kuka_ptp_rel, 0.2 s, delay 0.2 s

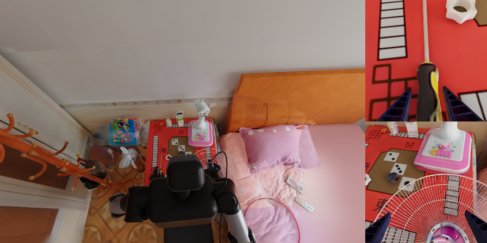R joints 45 -21 15 -143 -8 33 -88, 252 -206 223, 80 15 -59, 17 -98 -2, 103. L joints -9 42 -70 -93 -43 46 -11, 272 187 16, 70 -10 -70, -14 -99 0, 45. Camera -95 -12 1511, 51 -3 -86, -9 -100 -2

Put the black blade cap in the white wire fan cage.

R: PTP_REL {A1 -12.74, A2 -0.68, A3 2.42, A4 7.31, A5 -2.85, A6 7.01, A7 -2.00}
R: GRIP(86.6)
L: GRIP(45.9)
